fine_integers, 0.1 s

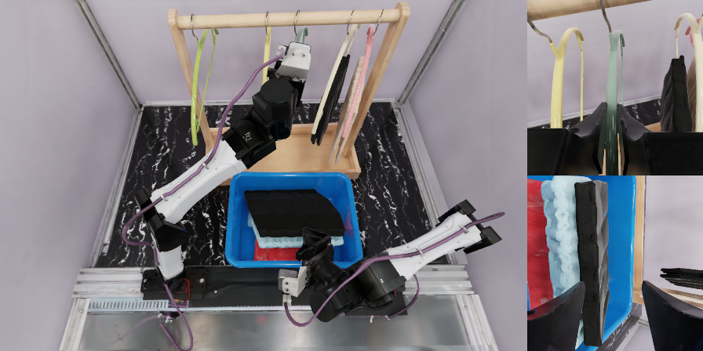R 58 -79 225, 67 61 -43, 52 2 85, 60. L 389 -39 483, 98 -20 8, -19 -98 -8, 12. Camera -165 22 957, 50 0 -87, -1 -100 -1
5809,-7906,22453,13647,20397,15120,5955,38943,-3854,48336,20495,-2964,22463,1153

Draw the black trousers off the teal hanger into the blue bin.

5574,-8949,23661,12981,20248,14639,5912,39017,-4160,48703,20019,-2776,22604,0
